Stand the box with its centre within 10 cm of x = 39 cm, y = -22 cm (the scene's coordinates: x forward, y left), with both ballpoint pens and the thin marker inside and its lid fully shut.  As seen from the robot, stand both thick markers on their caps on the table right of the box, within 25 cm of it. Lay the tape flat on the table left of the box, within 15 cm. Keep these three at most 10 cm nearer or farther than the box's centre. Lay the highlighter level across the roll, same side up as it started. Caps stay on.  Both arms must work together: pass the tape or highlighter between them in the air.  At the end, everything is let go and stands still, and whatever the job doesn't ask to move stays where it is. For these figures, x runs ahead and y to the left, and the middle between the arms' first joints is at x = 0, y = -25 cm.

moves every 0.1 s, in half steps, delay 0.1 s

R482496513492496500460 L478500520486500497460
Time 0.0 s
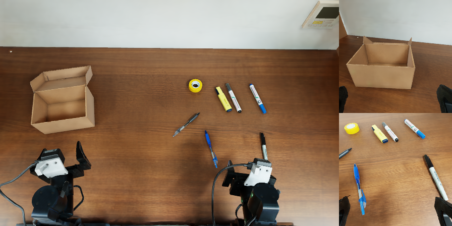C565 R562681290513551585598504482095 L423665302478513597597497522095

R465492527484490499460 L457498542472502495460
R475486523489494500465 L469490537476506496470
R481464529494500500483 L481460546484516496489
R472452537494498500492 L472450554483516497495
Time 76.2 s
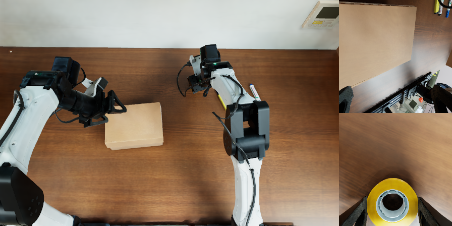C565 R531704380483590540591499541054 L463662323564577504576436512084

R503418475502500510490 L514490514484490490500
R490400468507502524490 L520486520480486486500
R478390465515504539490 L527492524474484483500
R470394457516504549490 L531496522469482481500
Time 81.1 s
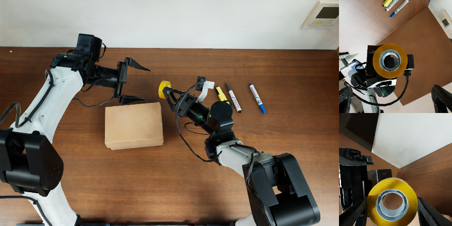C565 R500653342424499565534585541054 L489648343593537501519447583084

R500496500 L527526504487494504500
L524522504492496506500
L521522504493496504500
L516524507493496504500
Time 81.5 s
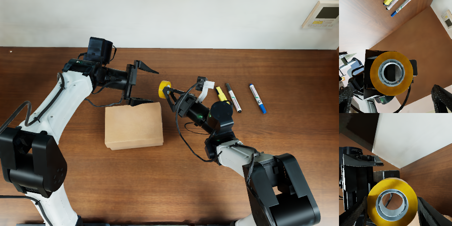C565 R500653342424499565534585541054 L494651342593536500520449584084

L513522507493494504500
L507520507494494506500
L509518506494496506500
L510514504497496506500
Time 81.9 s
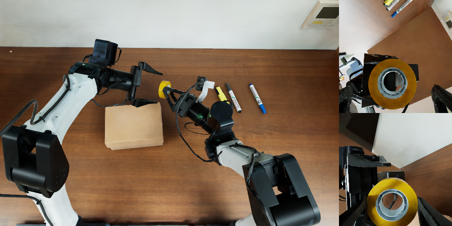C565 R500653342424499565534585541054 L497653343593536500519451585084

L513516507
L509514506499496504500
L501512504496496504500
L497512506496496504500
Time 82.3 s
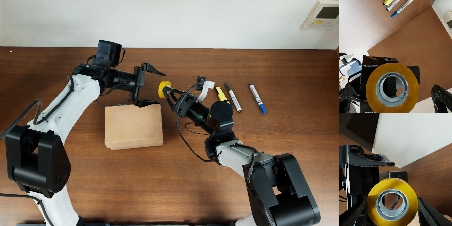C565 R500653342424499565534585541054 L499654343593537500519450585084

L496510507499496504500
L496510507499496504500
L496510507499496504500
L497508506
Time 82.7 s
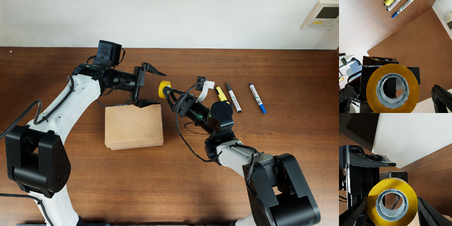C565 R500653342424499565534585541054 L499654343593537500519451585084

L497506506
L497504503
hold
hold
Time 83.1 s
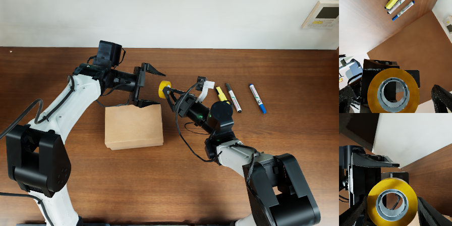C565 R500653342424499565534585541054 L499655343592538501519452586084

hold
L500498500500500500460
L500498500500500500460
L500498500500500500479
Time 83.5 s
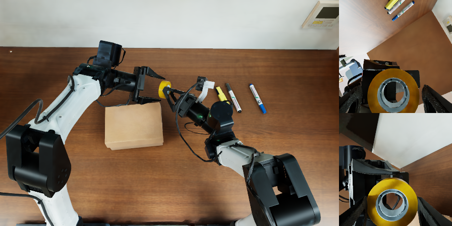C565 R500653342424499565534585541054 L499655343592538501519452586059

L500498500500500500489
L500498500500500500490
L500498500500500500490
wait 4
R501498501500500500527
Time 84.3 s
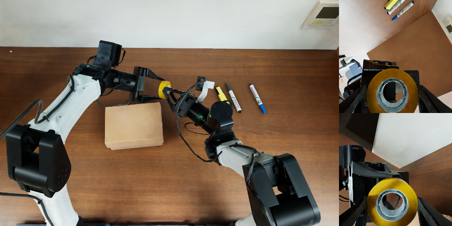C565 R500653342424499565534585541054 L499655343592538501519452586054

R500498500500500500527
R501498501500500500516
hold
hold
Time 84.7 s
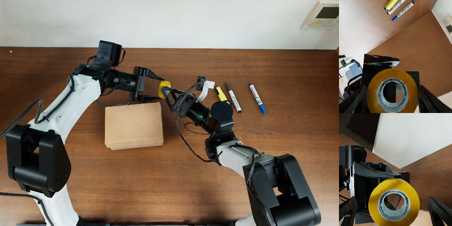C565 R500652342424498565534584541079 L499655343592539501519452586054

hold
R522504483
R545506465500500497500
R553516460498500493500 L472490498501502501490
R551528468496498487500 L442482497506502503490
R544538475494496483500 L422468502517504503490
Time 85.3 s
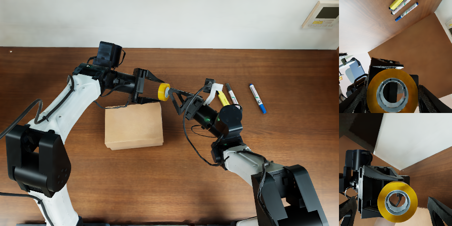C565 R507650339426498567535584542079 L497656341591541499520457588054

R528536480496494484500 L438462515525504500490
R528538485498494479500 L441472506538514507490
R530544493495494473500 L436488494544520515490
R524532495500494477500 L452494501543518511490
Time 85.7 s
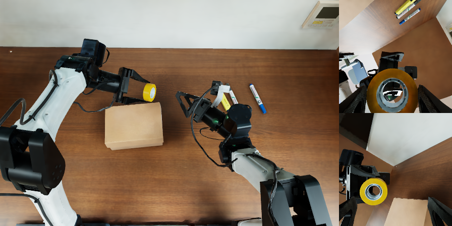C565 R513655337426508566542583537079 L486654339589545498524457587054

R524516504507494476500 L444502506550518518490
R528510511510492473500 L436506497548520522490
R537514516508494469500 L422510494553522529490
R537516516511492466500 L414508494558524532490
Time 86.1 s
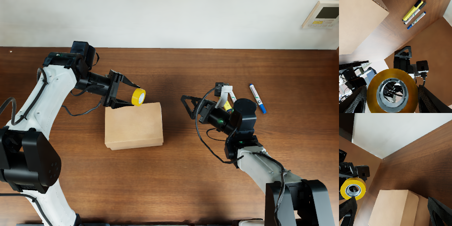C565 R518661338427521565551579533079 L477656337585553497535448578054

R537516516511492466500 L414504488560526533490
R538516518512490464500 L415500481558528535490
R540520519509492465500 L413500474556528535490
R540524522509490465500 L411504471553528535490
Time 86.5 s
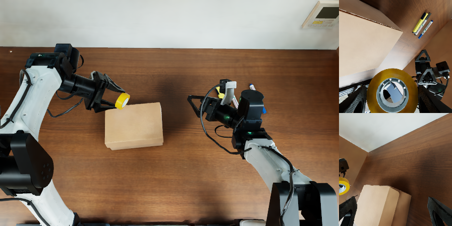C565 R524664340430534563563571532079 L464660336576565502551438560054

R541532524507492465500 L411508471550526538490
R544540526505494463500 L412510470550526538490
R544546526502494463500 L413508471549528539490
R547546526501494462500 L411508474549528539490
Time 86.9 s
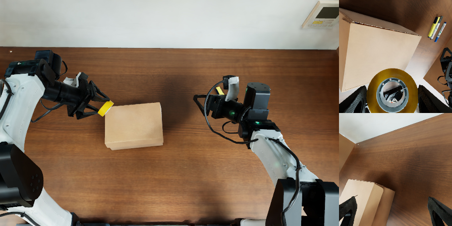C565 R530667343435545561573560534079 L451662332565575509566438542054

R548546528501496462500 L411510474549528539490
R550546529501496462500 L411510474549528539490
R551548528500496463500 L415512473546528539490
R553552526498496462500 L419512474546528539490
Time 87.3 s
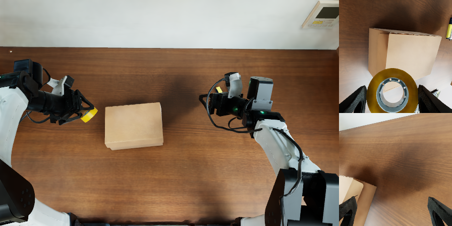C565 R537671346442556559581547535079 L437666328554582519579443521054

R551552525497496463500 L435526473544528540490
R551552525497496463500 L449540472544528540490
R553552523497496463500 L467554468540528539490
R554554522494498463500 L476562468539528538490
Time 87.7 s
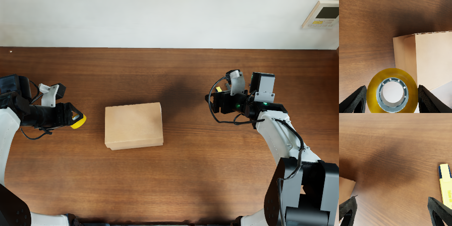C565 R543676349452566558588532535079 L428672325542585533590456500054

R554554522494498463500 L481568468537526539490
R554554522494498463500 L481568468536524538490
R555556521492498465500 L480568466536522538490
R554556519491498463500 L480568466536522538490
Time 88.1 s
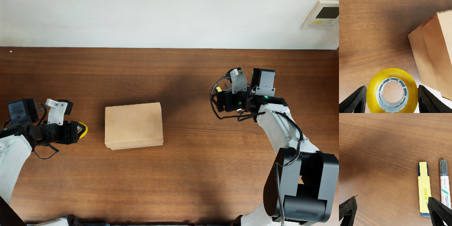C565 R550680353464574557592517536079 L425685321532582547595474481054

R541548512493498473500 L486544475523516528490
R531540508494498480500 L490540479516514521490
R524536504493498487500 L489534492516510518490
R521534504491498489500 L490540487513508515490
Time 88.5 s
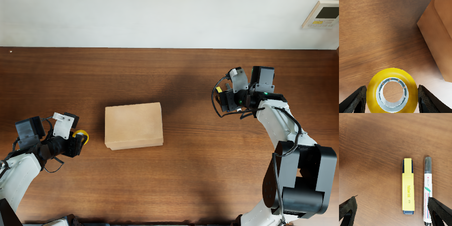C565 R555683355474578556593506536079 L424694318526579555595489471054

R518534504491498492500 L491542486507506513490
R517534503493500493500 L493538487506506511490
R514532503494500494500 L491532489506504508490
R513532501493500496500 L493524490504504507490
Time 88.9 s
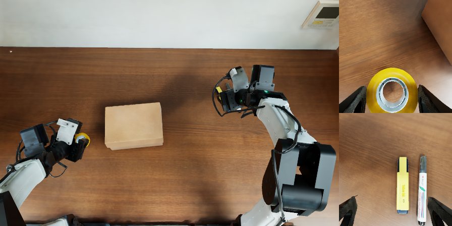C565 R557684355477580555593502536079 L423700317524577559595495468054

R513534501493500496500 L494522492503502506490
R514534503494500494500 L497518494503502506490
R514532503493498493500 L496520493
R514532503493498493500 L496520493
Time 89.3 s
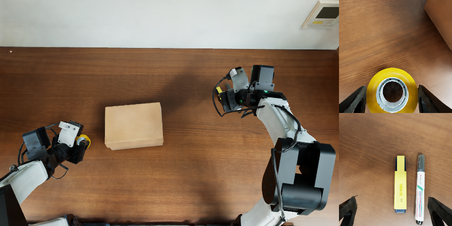C565 R558685356479581555593500536079 L423703317524577559594497467054

R511530503493498496500 L496516493
R508532500493500499500 L496510493
R507530498493500499500 L497506494
R507530498493500499500 L496506493
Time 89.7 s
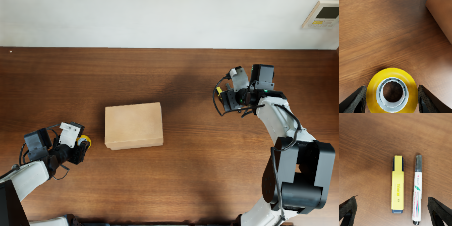C565 R558685356480581555593498536079 L423704317524577559594497467054

R507530498493500499500 L496506493
R507530498493500499500 L496506493
R507524498 L496506493
R506512500 L497506494
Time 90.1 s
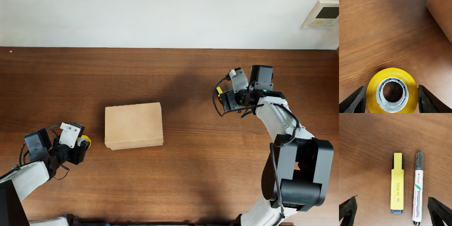C565 R559688356480582553593499536079 L423704317523576560594498466054

R503504500 L497504494
L497504494
L497504494
L497504494
L499504496
L500504494
L499504496
L500504497
L500504497
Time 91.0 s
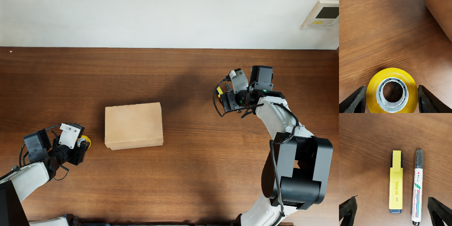C565 R559689356481583553593499536079 L423704317523576561594499466054

L500504497
L500502497
L500502497
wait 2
R500500500500500500462 L500502500500500500532
R500500500499500501462 L500502500500500500532
R500500500499500501482 L501496504501502499519
L500484517507502498500
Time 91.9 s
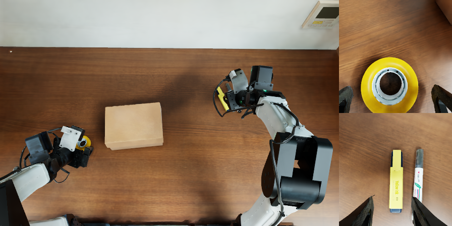C565 R559689356481583552593499536042 L422707314521579558595498467084

L502482518507504498500
L502482518507502498500
R499500501 L499462513507502498500
R497502503 L496440504507502498500
R497510503 L482416499510496493500
